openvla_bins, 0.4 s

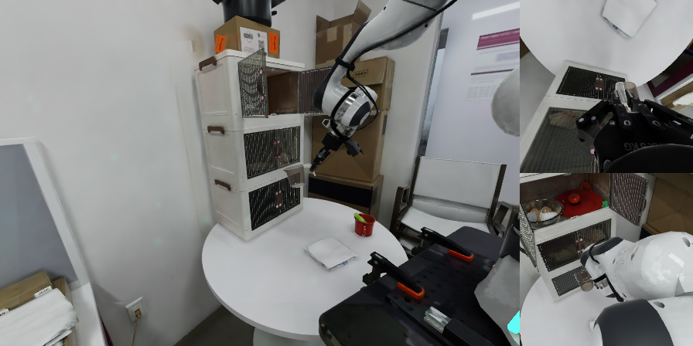R 223 -18 818, -42 76 50, -50 26 -82, 21. Camera 594, -6 -95 -30

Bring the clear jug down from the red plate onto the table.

119 165 123 128 97 127 0
